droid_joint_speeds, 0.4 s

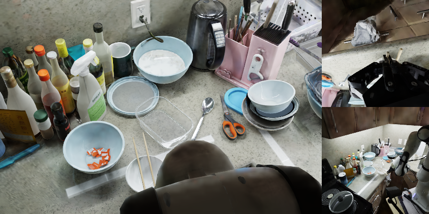R joints 9 3 12 -172 0 204 1, 385 155 73, 43 17 -89, -37 93 1, 5. Camera -60 75 1017, 63 10 -77, 16 -99 0

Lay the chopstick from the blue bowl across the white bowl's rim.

[0.00, 0.04, 0.00, 0.00, 0.02, 0.03, -0.02, 1.00]
